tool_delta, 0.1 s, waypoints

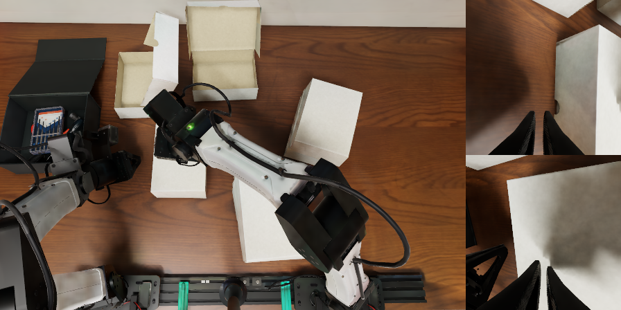R -126 708 255, -39 91 16, 92 39 1, 4. L -219 752 241, 46 74 50, 84 -53 2, 6. Camera 790, 3 94 33, 100 -3 0

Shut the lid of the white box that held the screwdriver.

R495512507498498501501 L498501501499499501499
